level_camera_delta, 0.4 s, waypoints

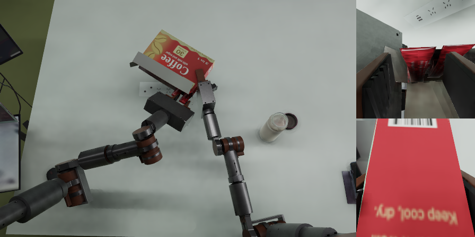R 76 1010 562, -19 -1 98, 1 100 2, 42. L 10 996 451, 39 66 64, -84 -3 55, 39. Camera 1191, 0 93 36, 100 0 0

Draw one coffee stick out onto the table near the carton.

R500500500500500500498 L504507506500500500501
